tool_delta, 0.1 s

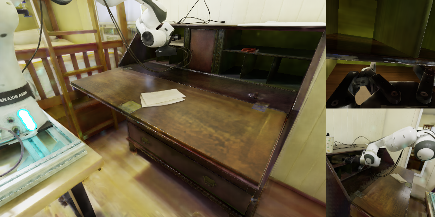R 72 120 1181, 44 10 89, -89 16 42, 76. Camera 285, -1 49 87, 100 2 0

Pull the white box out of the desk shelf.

R506467470501502494500
